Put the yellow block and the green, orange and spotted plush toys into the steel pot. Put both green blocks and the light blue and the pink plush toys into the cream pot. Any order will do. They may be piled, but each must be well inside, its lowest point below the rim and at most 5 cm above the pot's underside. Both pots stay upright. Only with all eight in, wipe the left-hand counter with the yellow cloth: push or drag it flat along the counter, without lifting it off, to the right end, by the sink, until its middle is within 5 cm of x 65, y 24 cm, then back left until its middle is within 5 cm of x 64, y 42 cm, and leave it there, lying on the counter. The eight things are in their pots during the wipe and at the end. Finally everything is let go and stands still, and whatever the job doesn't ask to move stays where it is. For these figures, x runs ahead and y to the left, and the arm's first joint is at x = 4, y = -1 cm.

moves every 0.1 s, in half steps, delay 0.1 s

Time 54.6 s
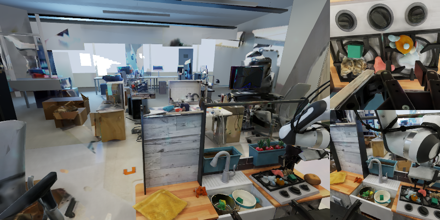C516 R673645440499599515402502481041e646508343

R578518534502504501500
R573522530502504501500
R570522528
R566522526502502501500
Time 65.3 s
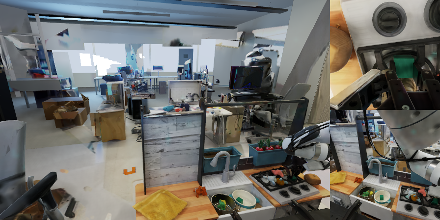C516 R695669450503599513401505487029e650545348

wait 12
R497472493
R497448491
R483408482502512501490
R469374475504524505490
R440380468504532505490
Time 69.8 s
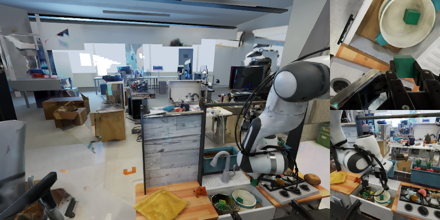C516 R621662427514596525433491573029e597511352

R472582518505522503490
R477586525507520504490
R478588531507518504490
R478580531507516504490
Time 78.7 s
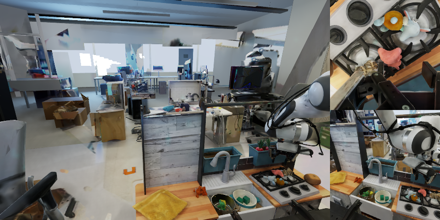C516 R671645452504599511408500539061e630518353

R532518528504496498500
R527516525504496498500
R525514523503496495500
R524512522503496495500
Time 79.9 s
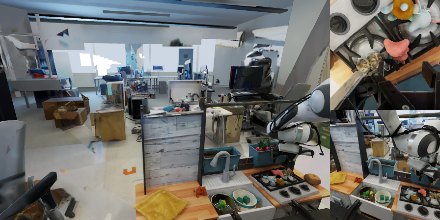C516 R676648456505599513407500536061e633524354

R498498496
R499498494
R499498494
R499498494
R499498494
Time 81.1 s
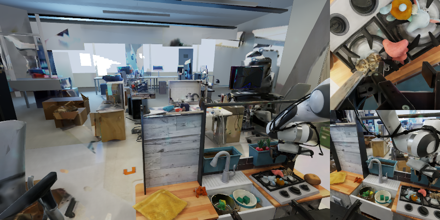C516 R675648456505599512407500537061e633524354

R501496498
hold
hold
hold
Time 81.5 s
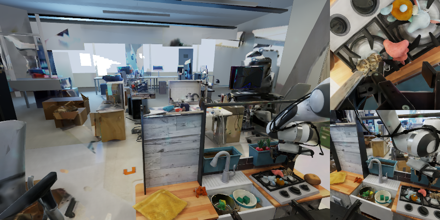C516 R675648456506599512407501537061e633523354

hold
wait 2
R502524504502502501500
R506548509
R510570511501504503500
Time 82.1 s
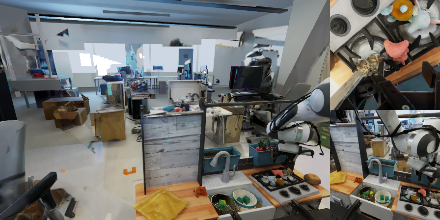C516 R675648455506599512407501537061e633524354

R511584516
R514582526
R517574530
R515554531
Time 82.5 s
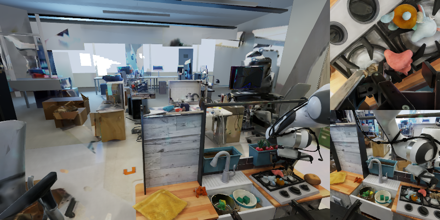C516 R675658454506599510407501538061e633530355

R514544530
R512538529
R512534526
R509534523
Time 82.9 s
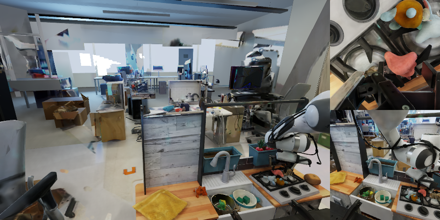C516 R676662456506599511407501538061e634536355

R508536522
R509532520
R507530519
R508530517
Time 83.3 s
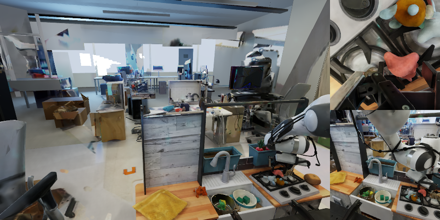C516 R676665456506599512407501538061e634539355

R507524514
R506520513
R506516513
R505514510
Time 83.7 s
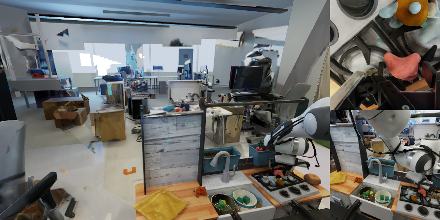C516 R677667457506599512407501538061e634542355

R505514510
R506510513
R504498519
R501486524
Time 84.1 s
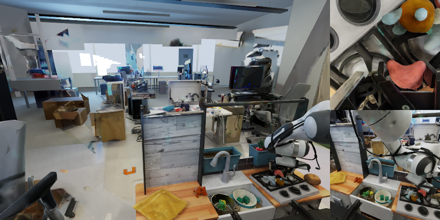C516 R678670456505599510408501538061e635545355

R498486522
R496488517
R497490508
R499494502
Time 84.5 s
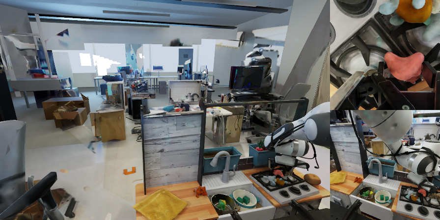C516 R678669458505599512408500539061e635546355

hold
R500498496
R500498496
R500498496
R500498496
R500498496
R500498496
R500498496
R500498496
R500498496
R500498496
R500498496
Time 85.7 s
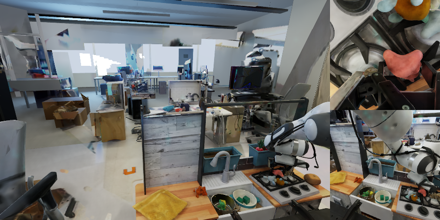C516 R677668459505599513408499538061e635546355

hold
R499498497498500499460
R498496499501500498460
R498496499501500498460
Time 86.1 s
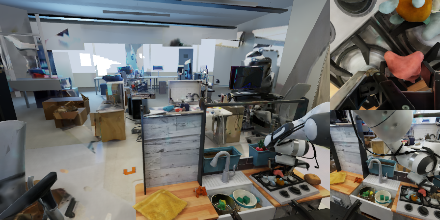C516 R678669458505599512408499538052e635546355

R497498501501500498460
R498500503501500498462
R500502504501500498462
R500502504501500498462
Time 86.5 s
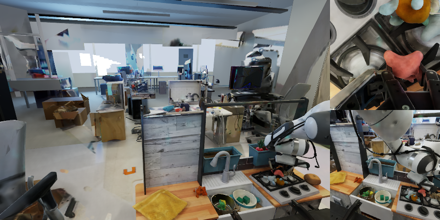C516 R677668458504599512408500538039e635545355

R502502504
R502502504
R502502504
R502502501
R501504503
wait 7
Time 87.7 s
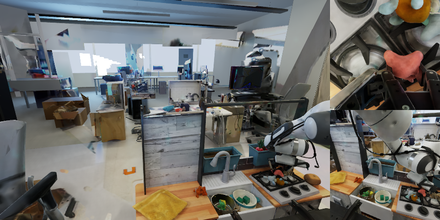C516 R677668458505599512407500538039e635545355

hold
hold
hold
hold
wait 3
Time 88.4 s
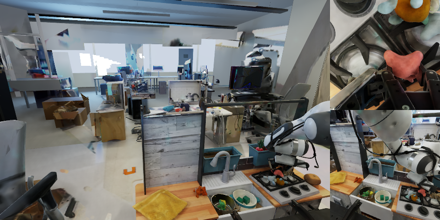C516 R677668459505599513408500538039e635546355

hold
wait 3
R499472494
R497446491
R479406477497494501490
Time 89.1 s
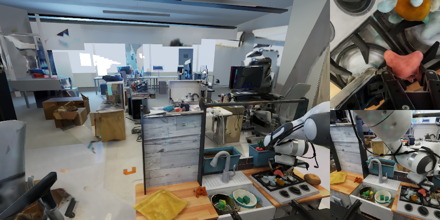C516 R678667459506599513408500538039e635543355

R459374460494488501490
R432388440492484502490
R411414424489480502490
R398446411489478502490
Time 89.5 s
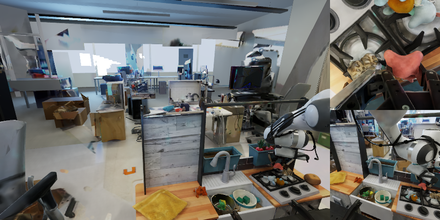C516 R674655460505599514407500536039e633533355

R417470415490480501490
R417484415492480502490
R414488419492480502490
R407488419494480501490
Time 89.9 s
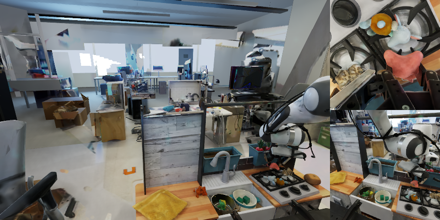C516 R662653452504599510405501530039e627520355

R418484431494482501490
R414482430494480501490
R412482429494480501490
R404482427494478501490
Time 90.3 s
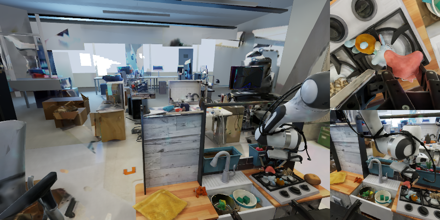C516 R652654447503600508403501526039e623515354

R419482434494482501490
R415482433494480501490
R413482432494480501490
R406484428496480500490
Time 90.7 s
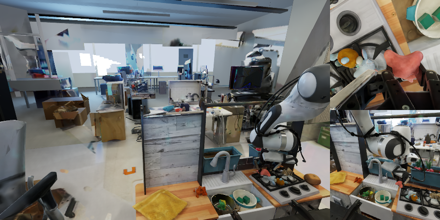C516 R640654440502600506402501519039e618511353

R420482436497482501490
R420492436497482501490
R421502435494480501490
R416514431494478501490
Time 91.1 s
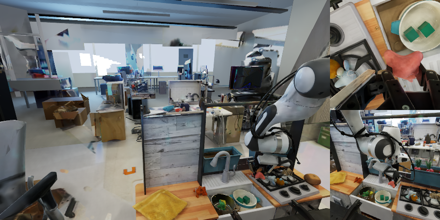C516 R630655435502600505401501514039e614508352

R431510441496482502490
R441528450497482501490
R453546458497480501490
R457568463496478500490
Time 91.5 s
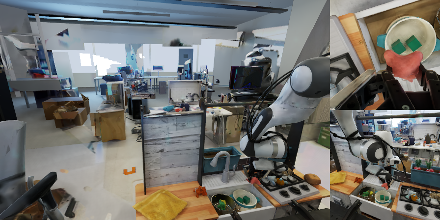C516 R621660429501600503400501508039e611508353

R465562470497480501490
R471572479497480501490
R476578489499480502490
R479584496498478503490
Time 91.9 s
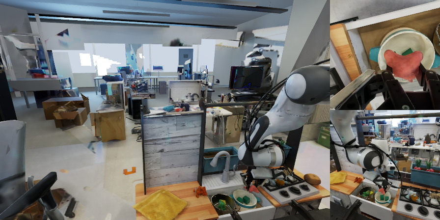C516 R617671424501600500400501502039e610515355

R481562500499482502490
R483560504501484503490
R484552506501488503490
R484548506502488504490
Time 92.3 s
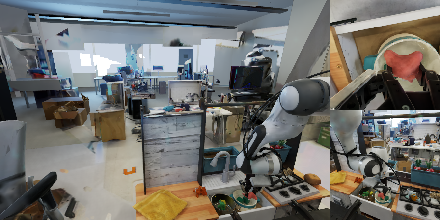C516 R617680424502600499400502499038e610522357

R484544506502490504490
R485530505502490504490
R486524503502490504490
R486520503502490504490
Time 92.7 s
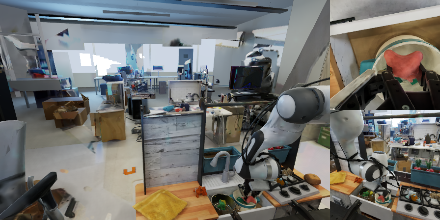C516 R616687424502600499400502498038e609529358

R486518503502490504490
R486518503501492503490
R487520501501492503490
R487520501501492503490
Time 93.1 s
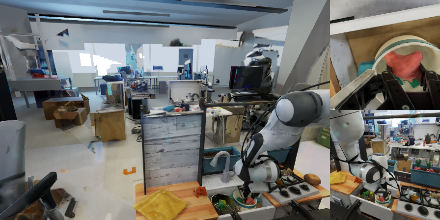C516 R616689424502600499400502498038e609531359

R486516500500492504490
R486510500500492504490
R487504499500492504490
R487500499500492504490
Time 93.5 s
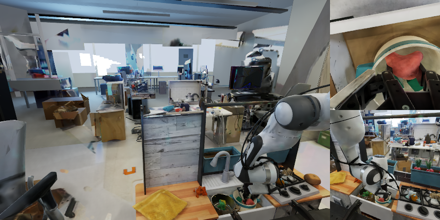C516 R616692425502600499400502498038e610534359

R487498499500492504490
R489498498501492503490
R494498498
R497498498
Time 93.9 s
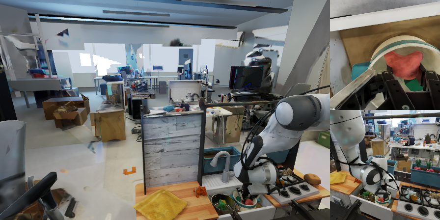C516 R615692425501600499400501495038e610534359

R499496497
R499496497
hold
R499496497
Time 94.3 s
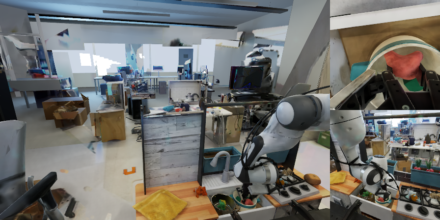C516 R615692425500600500400500494038e611534359

R499496497
R500498496
R500498496
R500498496
R500498496
R499496497
R499496497
R499496497
R500496500
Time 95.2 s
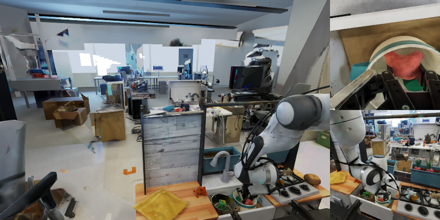C516 R615692424500600500400500494038e611534359

hold
hold
hold
hold
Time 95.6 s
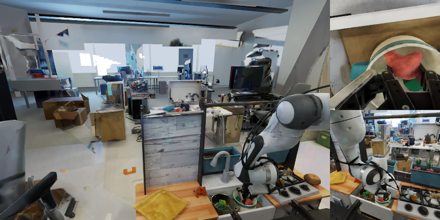C516 R615691424500600500400500494038e611533359

hold
R498502499500502500514
R500500500500502500511
R500500500500502500511
hold
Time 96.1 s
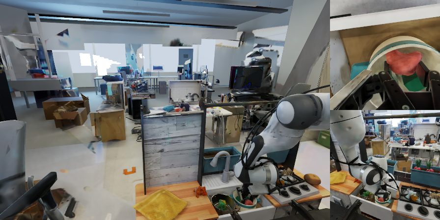C516 R615691424500600500400500494049e611533359

hold
hold
hold
hold
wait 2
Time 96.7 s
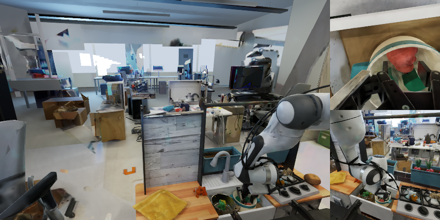C516 R615691424500600500400500494049e611533359

hold
R500476500
R500452500
R503410499500494500500
R506378499499490502500
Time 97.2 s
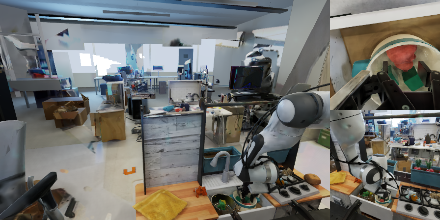C516 R615687425500600501400500494049e611528358

R513352494497476501500
R521340490496464500500
R541340488493456500500
R560348488493450500500
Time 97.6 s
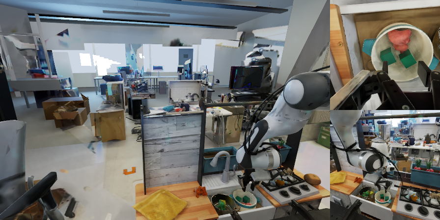C516 R616667428501600502401501483049e612514354

R578382493494452501509
R587416499494454501509
R590444504496458502507
R591468511496460502500
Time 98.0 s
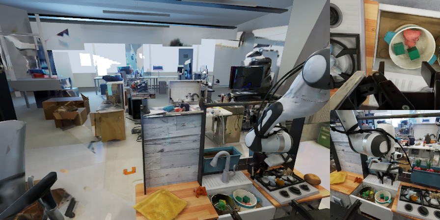C516 R627651429501600501406502466059e618502349

R591482518496462502500
R593488526496464502500
R568494527496472502500
R569496533498472503500
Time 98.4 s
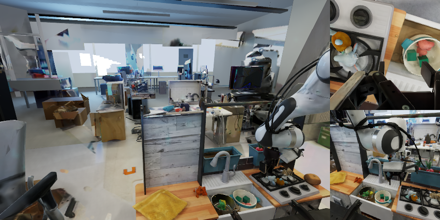C516 R641647430501600500413501451059e626501347

R574500536499470502500
R587502542499468502500
R572506537499474502500
R572512537499476502500
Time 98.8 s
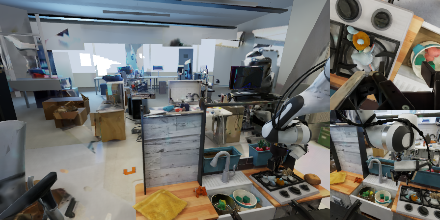C516 R650645432501600500418501443059e630501346

R564516537499476502500
R560518536499476502500
R557518534499478502500
R552516531499480502500
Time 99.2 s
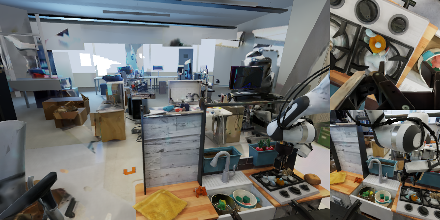C516 R658644434501600500423501436059e635504346

R539516528499486502500
R534516524499486502500
R530516524499488502500
R531516522499488502500
